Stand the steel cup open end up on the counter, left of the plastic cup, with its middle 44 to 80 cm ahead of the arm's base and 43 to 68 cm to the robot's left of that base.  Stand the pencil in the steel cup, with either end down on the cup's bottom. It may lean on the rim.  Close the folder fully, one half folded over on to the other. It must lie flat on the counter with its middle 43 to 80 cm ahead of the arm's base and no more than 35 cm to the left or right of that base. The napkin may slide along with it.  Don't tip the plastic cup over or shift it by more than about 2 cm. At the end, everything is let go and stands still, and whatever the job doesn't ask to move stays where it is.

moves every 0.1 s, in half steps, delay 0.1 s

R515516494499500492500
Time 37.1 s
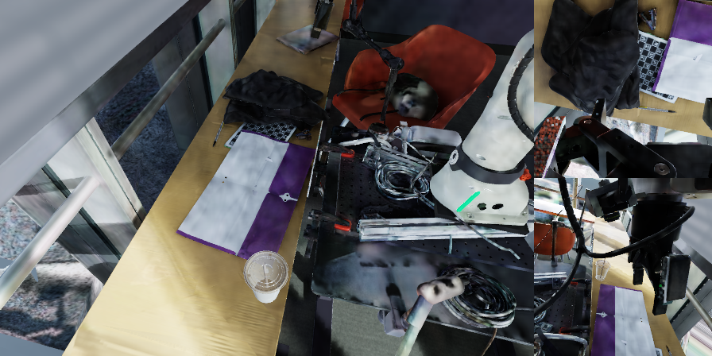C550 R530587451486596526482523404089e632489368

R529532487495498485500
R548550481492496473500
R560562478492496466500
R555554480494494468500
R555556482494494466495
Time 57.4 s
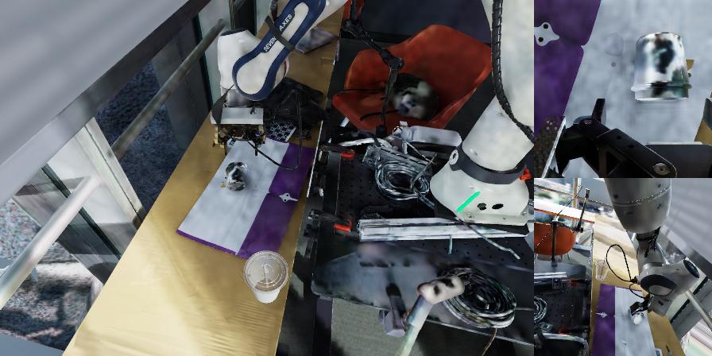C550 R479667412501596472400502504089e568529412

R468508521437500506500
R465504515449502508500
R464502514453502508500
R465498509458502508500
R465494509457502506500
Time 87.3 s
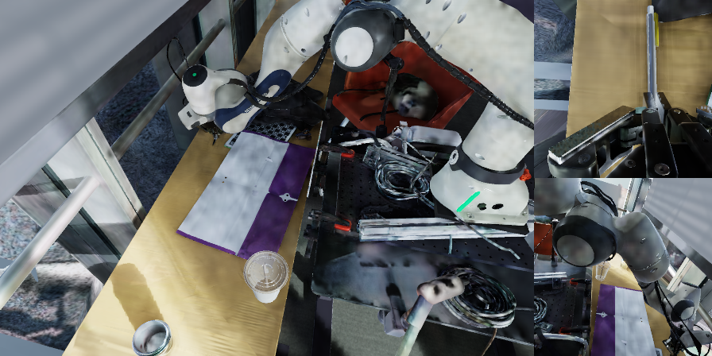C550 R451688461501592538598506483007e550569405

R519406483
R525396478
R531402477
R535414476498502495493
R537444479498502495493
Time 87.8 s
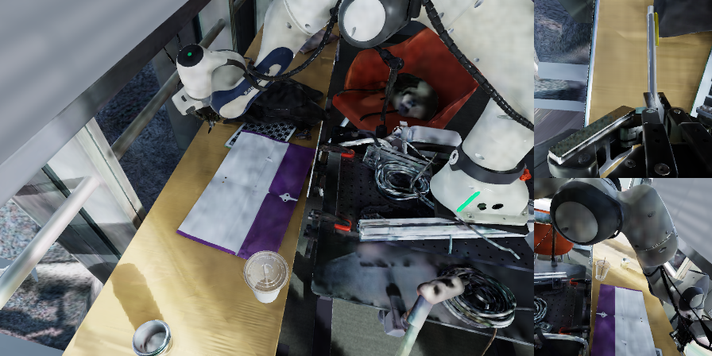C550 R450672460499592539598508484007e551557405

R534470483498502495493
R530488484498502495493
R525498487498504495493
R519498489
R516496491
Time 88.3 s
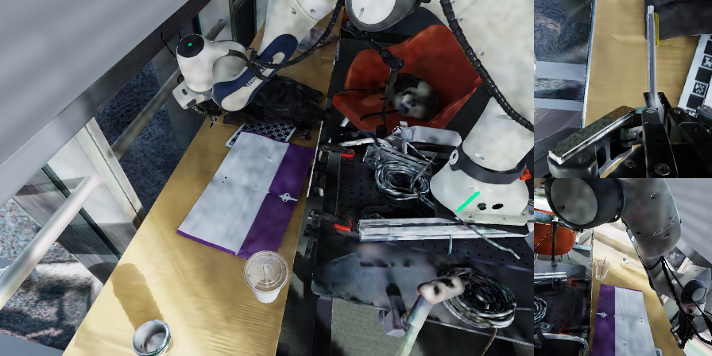C550 R452667459500592539599506484007e552550404

R512494492
R508492494
R505494496
hold
hold
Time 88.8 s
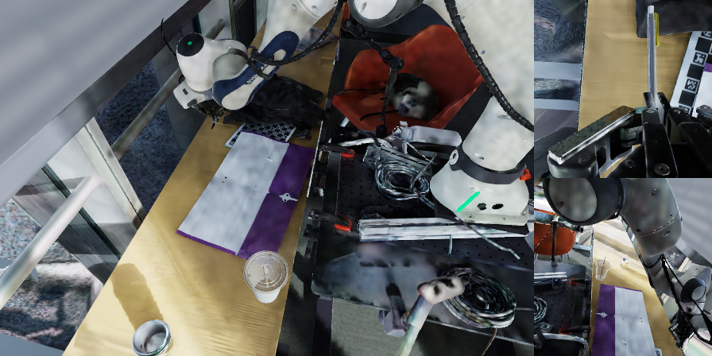C550 R454667458502593538598505483007e553548404

hold
R499502503
R497502503
R497502503
R497502503
R497502503
R497502503
R497502503
R494494476500504504493
R489488450497510508493
R486480423494514511493
R486472405493516514493
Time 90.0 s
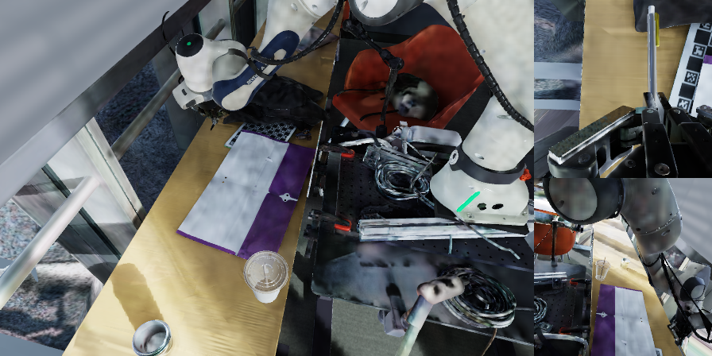C550 R453666454502593537598506479007e553547404

R488468398492516517493
R495474425494512511493
R500474426492514512493
R499474424490516513493
R495472410489518516493
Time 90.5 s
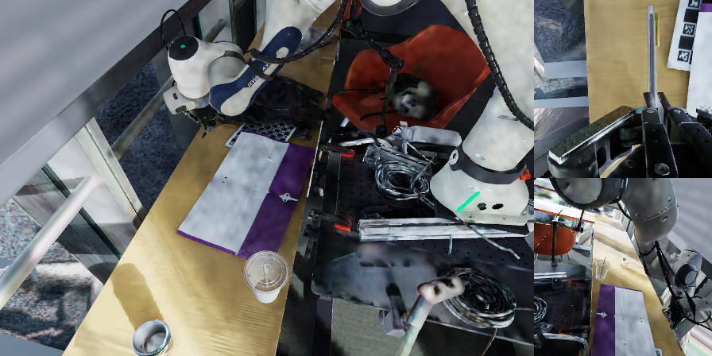C550 R450662439498594534595513470007e553541399

R497476425490514513493
R497474420490514513493
R498474416489516514493
R496472408489518516493
R497476425490516511493
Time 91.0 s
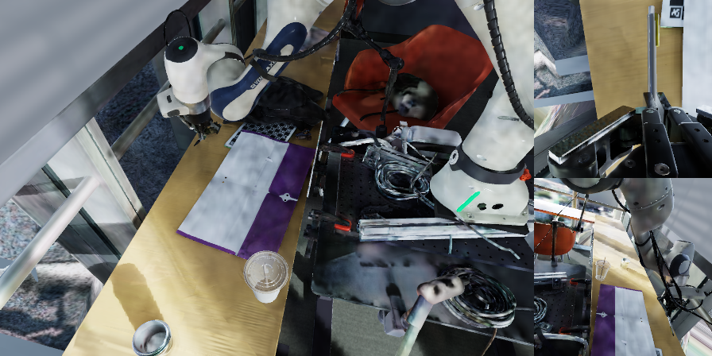C550 R448659425493595531590519461007e554536395

R498474422490516511493
R495474419489518514493
R492472409489520516493
R496476427490516513493
R496474423490516513493
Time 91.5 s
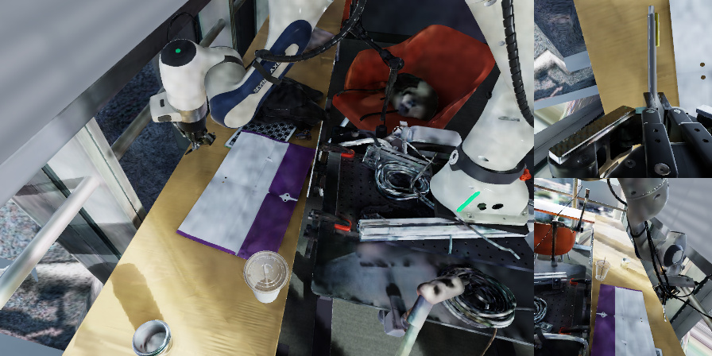C550 R446655410489596527584524452007e554531390

R496472421490516513493
R494470413489518516493
R497474429490514513493
R495474425490516513493
R495474424490518513493
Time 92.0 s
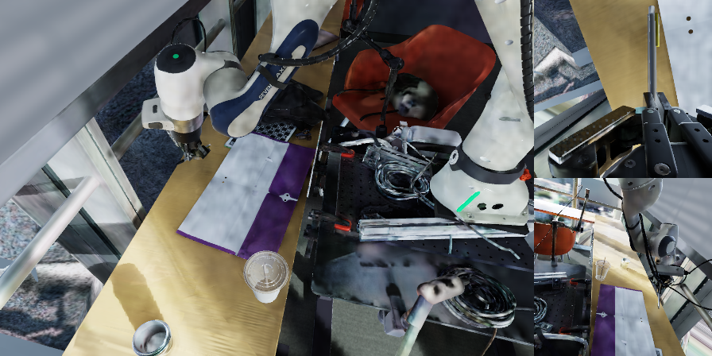C550 R444651395484596525578528444007e555528384

R490472415489520516493
R494476433490516513493
R493474431490516513493
R492472429490518513493
R491470421491520515493
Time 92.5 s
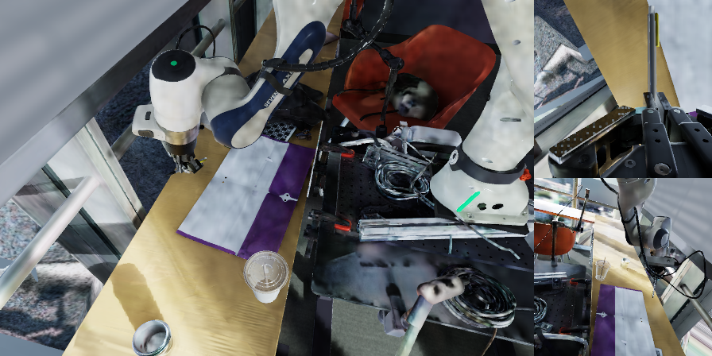C550 R442648381479595522570530435007e555525379

R493474435492516512493
R493474431492516512493
R492472429490516513493
R489470422489520516493
R492476438492516512493
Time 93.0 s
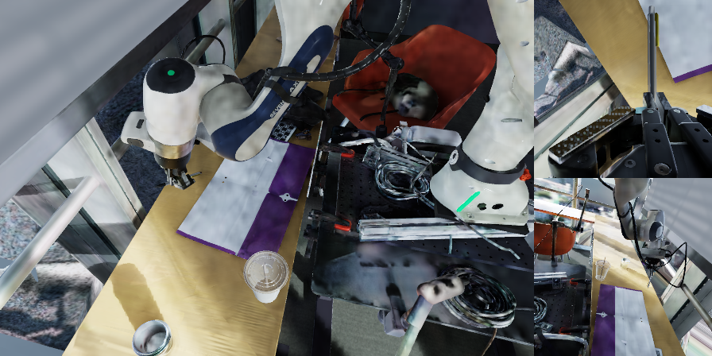C550 R440644366474594520561532427007e556523373

R492476433492516512493
R490476428491518515493
R486474419490522517493
R489478437491518515493
R486478434492518517493
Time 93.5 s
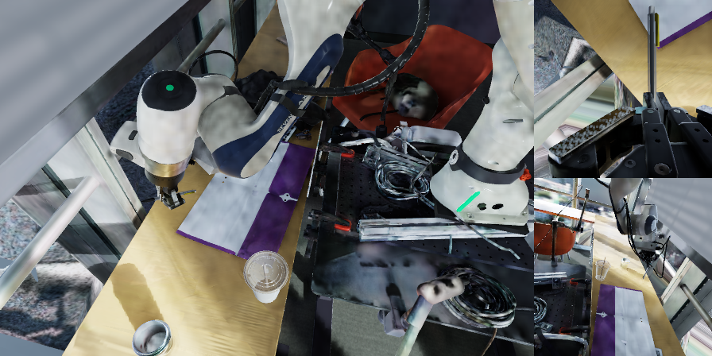C550 R438641352469593519549533419007e557522366

R481478432491520519493
R478478422490524522493
R480482441492518517493
R476484436493520518493
R470484432491524524493
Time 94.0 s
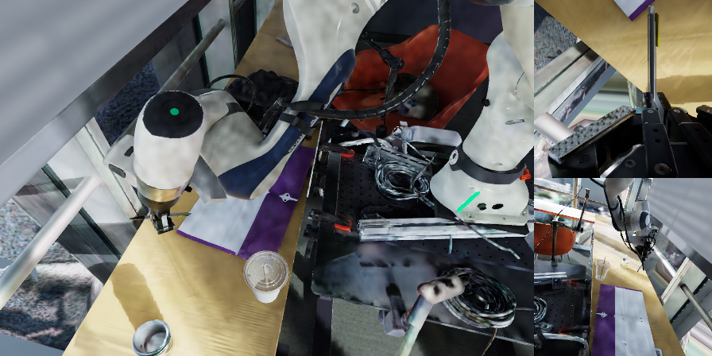C550 R437638336463591517534531411007e558522357

R468486433491524524493
R465494421490528526493
R462500414489532529493
R461504432492524526493
R458512429488526527493
